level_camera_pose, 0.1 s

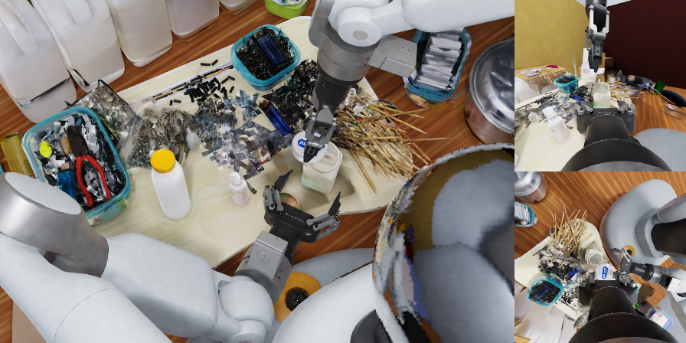R 82 1058 488, -19 96 -22, -17 -25 -95, 56. L 98 1154 460, 42 38 83, 89 0 -45, 87. Camera 1230, 0 92 38, 100 0 0
R521764372481596478483475405056 L524789365542538583589500455087

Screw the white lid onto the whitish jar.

R522766373490599487487486402016
